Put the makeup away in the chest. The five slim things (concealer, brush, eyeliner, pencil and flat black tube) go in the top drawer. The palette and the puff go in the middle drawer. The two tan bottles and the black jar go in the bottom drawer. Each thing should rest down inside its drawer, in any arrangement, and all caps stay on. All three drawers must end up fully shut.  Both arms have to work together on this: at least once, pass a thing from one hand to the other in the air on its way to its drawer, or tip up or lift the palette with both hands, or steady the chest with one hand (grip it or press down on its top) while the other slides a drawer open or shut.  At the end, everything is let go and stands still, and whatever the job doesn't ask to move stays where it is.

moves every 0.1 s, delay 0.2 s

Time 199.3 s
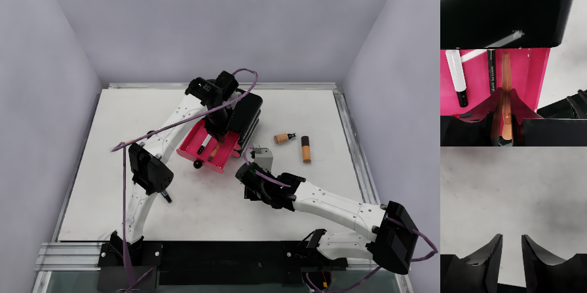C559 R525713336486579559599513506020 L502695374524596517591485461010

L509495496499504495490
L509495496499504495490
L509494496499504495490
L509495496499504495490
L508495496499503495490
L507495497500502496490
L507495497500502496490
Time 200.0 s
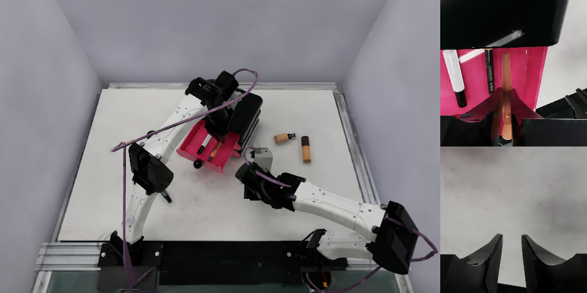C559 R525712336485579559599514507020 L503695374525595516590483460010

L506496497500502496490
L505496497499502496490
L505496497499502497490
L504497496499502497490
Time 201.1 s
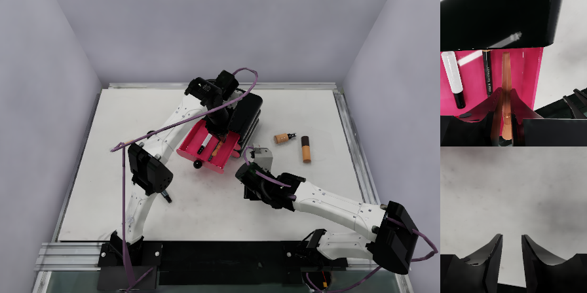C559 R525712336485579559599514507020 L504694374527595518590483459010

L503500495498502498490
L503501495497502498490
L503501495497502498490
L501503497499503498490
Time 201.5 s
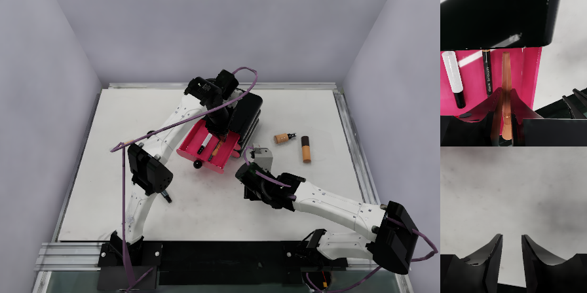C559 R525713336485579559599514507020 L504693374527595518589482459010

L499504499500503497490
L499505499501503497490
L501503502503503496490
L503502504505502495490
L504504505505502495490
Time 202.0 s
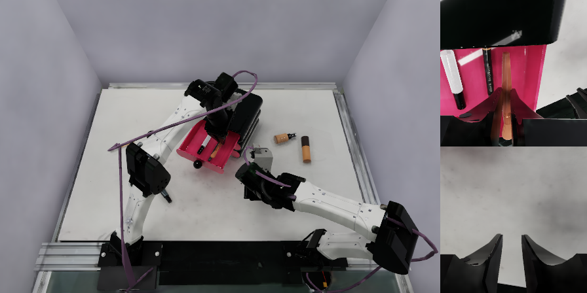C559 R525713336485579559599514507020 L503695373527595518589483457010

L504507505505501495490
L505505506505501495490
L504507506504501496490
L504506506504501496490
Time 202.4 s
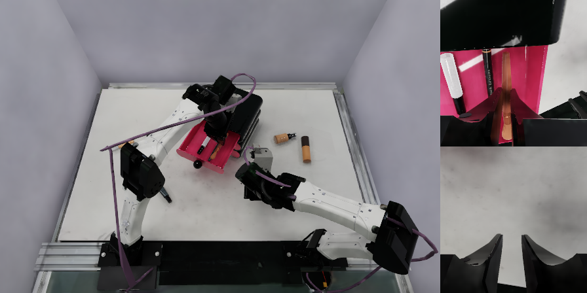C559 R525713336485579559599514507020 L503697373529594520588482457010

L504506505504500496490
L503507504504500496490
L503506505504500496490
L503505505504500496490
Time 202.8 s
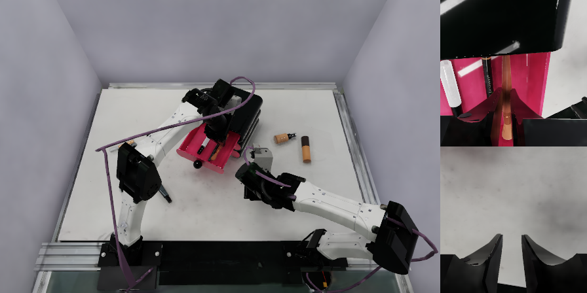C559 R525713336485579559599514507020 L503700374531592523588481456010

L503506505504500497490
L503507505504500497490
L503506504504499497490
L503507503503500497490
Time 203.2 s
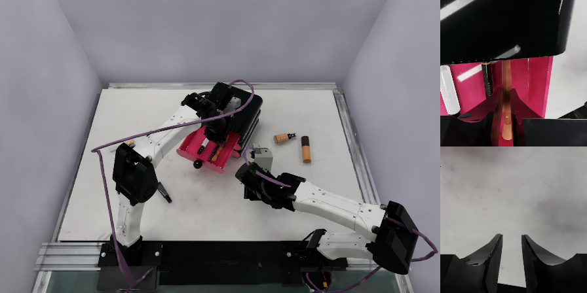C559 R525713336485579559599514507020 L504702374533591525588481456010

L503507503502500498490
L503508502
L503507502
L502509500
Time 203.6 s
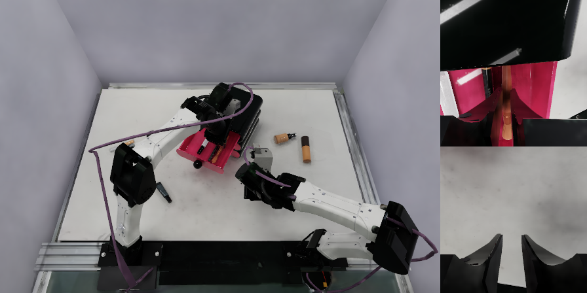C559 R525713336485579559599514507020 L504704375534590527587481455010

L502509500
L502511500499499499490
L501509499
L501509499
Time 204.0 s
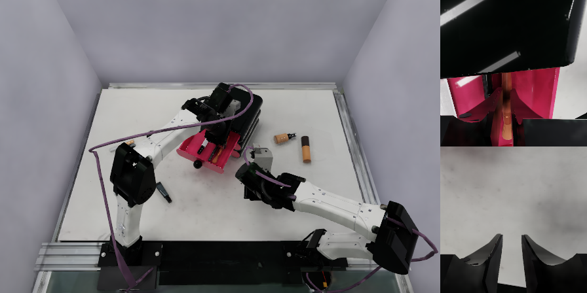C559 R525713336485579559599514507020 L504705375534590528587480455010

L501510499
L500509499
L500509499
L500509499
L500509498
L500509499
L500509498
L500510499
L500509498
L500510498
L500510498
L500509498
L500510498
L500510498
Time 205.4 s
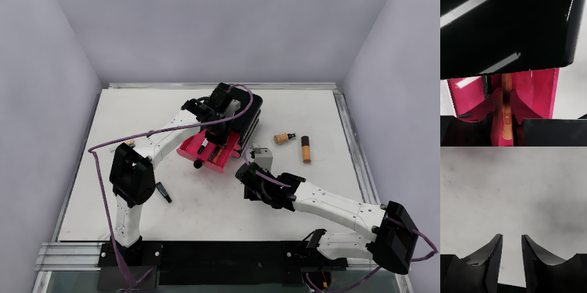C559 R525713336485579559599514507020 L504705375535589528587480455010

L500509499
L500509498
L500509499
L500510498
L500510499
L500509498
L500509498
L500509498
L500509498
L500510499
L500500500500500500490
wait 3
R500500500500500500521 L500500500500500500514
R500500500500500500521 L500500499500500500510
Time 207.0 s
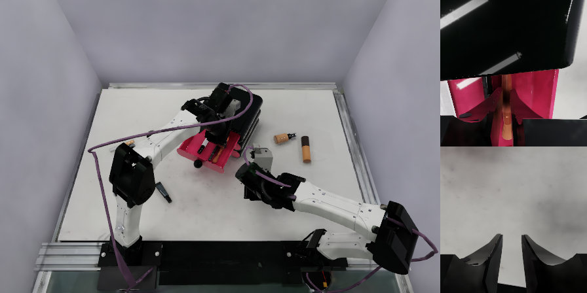C559 R525713336485579559599514507020 L504705376535589529587480455010

R500500500500500500515 L500500500500500500509
hold
L499502499
L499501499
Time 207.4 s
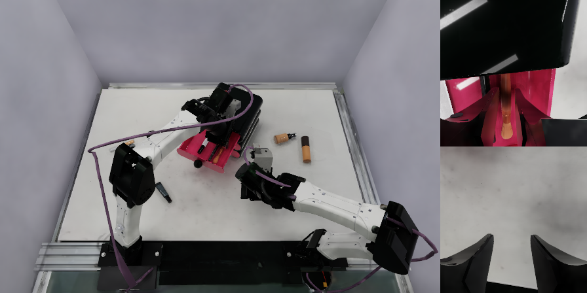C559 R525713336485579559599514507040 L505705375535589529587480455020

hold
L496487498
L494472497
L494472497
R491498499500497500500 L486465502502502501500
R482496497500493499500 L475467506502504502500
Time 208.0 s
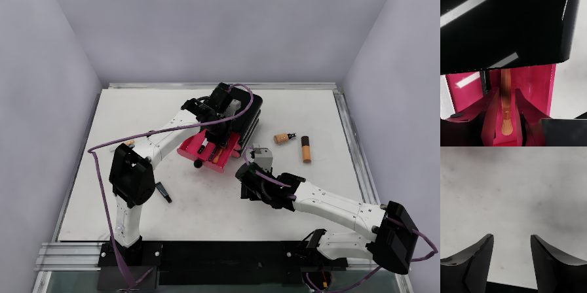C559 R525713336485579559599514507040 L505701375535589528587480455020

R474493496500490499500 L465465508503506503500
R462488494500486499500 L457465513505507502500
R455484493500484500500 L454469513505510502500
R451484491500483500500 L455473510505512502500
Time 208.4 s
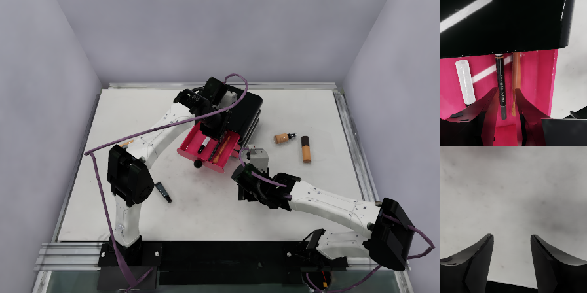C559 R521713335483580557599511513040 L497695378533589530587484453020

R465489492500487499500 L469477506504511501500
R465491492499487499500 L470482506503512501500
R463491492499487499500 L468484506503513502500
R454490491499485499500 L461485509503513502500
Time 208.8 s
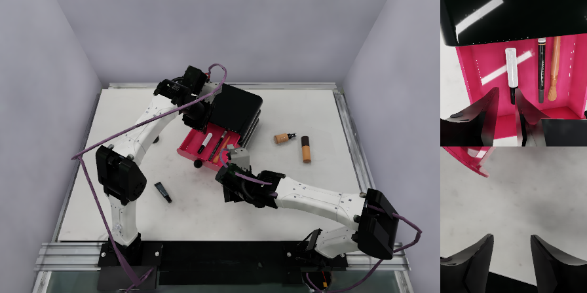C559 R508710334476580554596510528040 L484690382532590530584488446020

R464492490500488499500 L468487507503510501500
R465494491500488499500 L468492506502511501500
R463495493500488499500 L469495505502513501500
R454494495500486500500 L463497506501514501500
